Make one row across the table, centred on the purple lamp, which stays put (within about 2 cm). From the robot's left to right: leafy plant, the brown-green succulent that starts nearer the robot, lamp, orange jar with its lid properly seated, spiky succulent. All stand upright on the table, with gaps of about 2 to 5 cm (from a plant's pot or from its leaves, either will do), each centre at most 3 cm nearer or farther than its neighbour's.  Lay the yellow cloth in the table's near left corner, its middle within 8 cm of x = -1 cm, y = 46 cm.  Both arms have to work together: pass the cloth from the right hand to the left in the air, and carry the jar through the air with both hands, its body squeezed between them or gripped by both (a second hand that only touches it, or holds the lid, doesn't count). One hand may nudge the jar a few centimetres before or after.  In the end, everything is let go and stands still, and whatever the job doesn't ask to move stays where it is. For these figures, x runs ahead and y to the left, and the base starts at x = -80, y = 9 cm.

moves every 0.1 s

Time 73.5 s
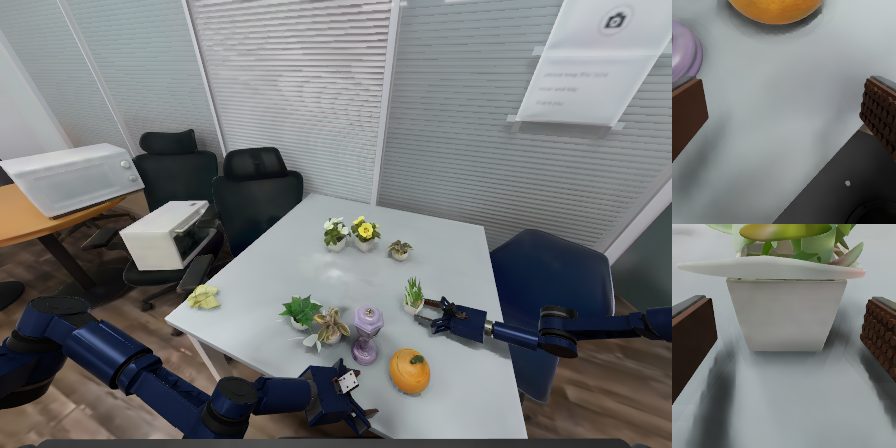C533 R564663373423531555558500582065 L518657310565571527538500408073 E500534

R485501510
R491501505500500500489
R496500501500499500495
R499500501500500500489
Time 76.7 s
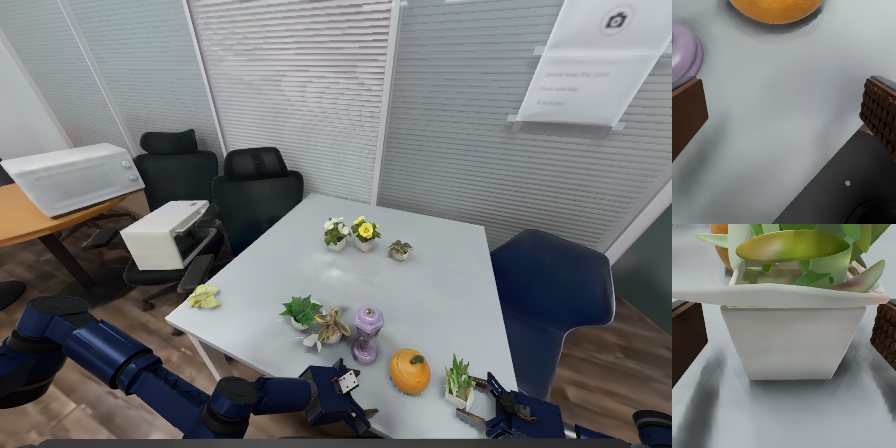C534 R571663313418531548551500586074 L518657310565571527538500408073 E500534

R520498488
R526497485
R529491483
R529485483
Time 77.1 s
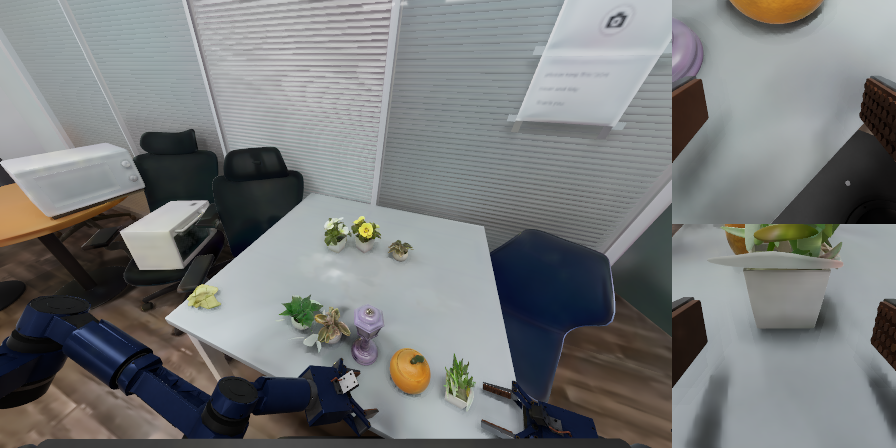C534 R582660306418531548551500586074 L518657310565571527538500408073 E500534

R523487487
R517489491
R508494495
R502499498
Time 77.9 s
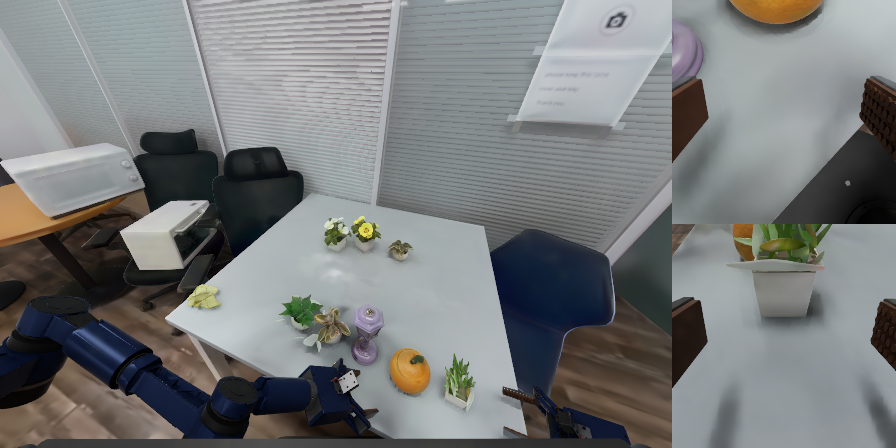C534 R588657303418531548551500586074 L518657310565571527538500408073 E500534

hold
hold
hold
hold
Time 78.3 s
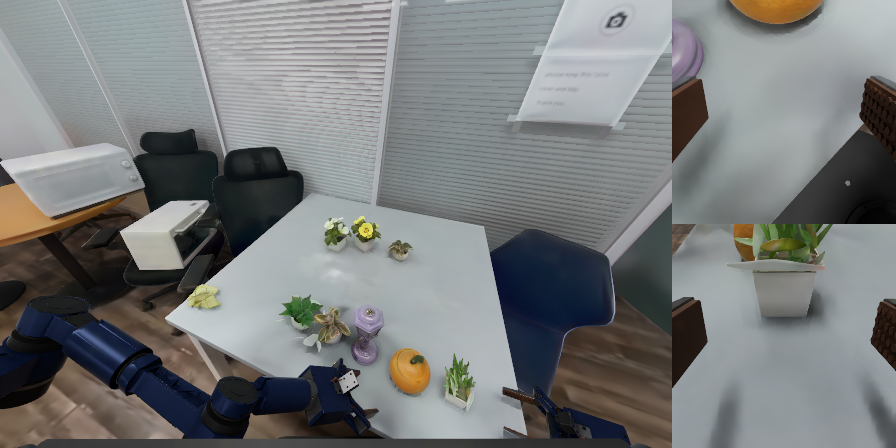C534 R588657303418531548551500586074 L518657310565571527538500408073 E500534

hold
hold
hold
hold
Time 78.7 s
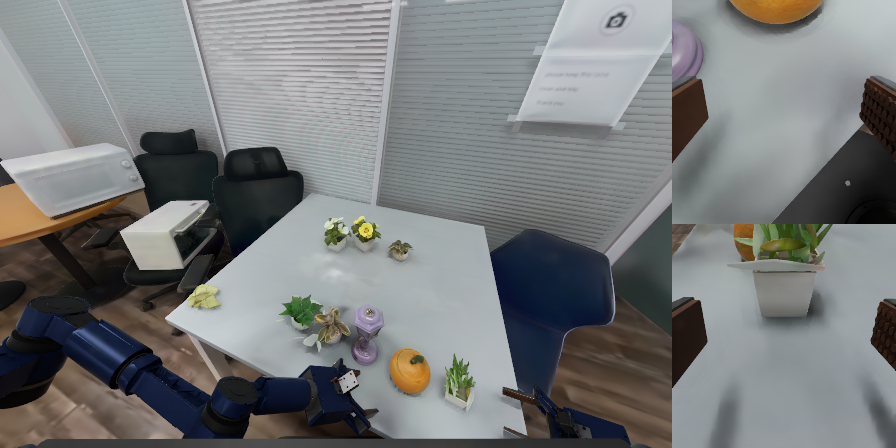C534 R588657303418531548551500586074 L518657310565571527538500408073 E500534

done
